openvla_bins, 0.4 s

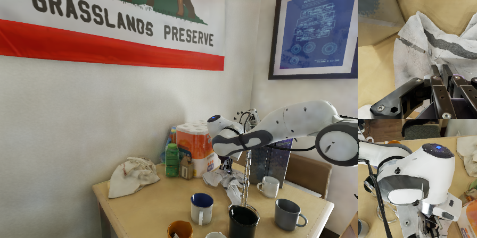R 280 290 956, 34 85 39, -56 52 -64, 11. Camera 573, 2 -98 -21

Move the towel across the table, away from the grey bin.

113 64 109 132 121 140 0
